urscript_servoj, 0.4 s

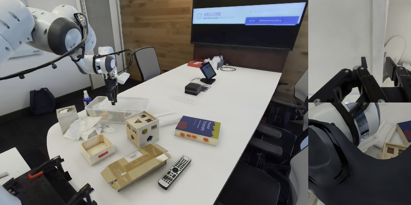R joints 13 58 17 -74 -20 131 -87, 670 318 163, 2 -1 -100, -85 -52 -2, 35. Camera 81 -492 647, 69 56 -45, 62 -78 -2
servoj([0.2273, 1.0189, 0.3022, -1.2993, -0.3552, 2.2812, -1.5203])
rq_move(153)

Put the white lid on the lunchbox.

servoj([0.1940, 1.0014, 0.3196, -1.3125, -0.3455, 2.2534, -1.5795])
rq_move(152)
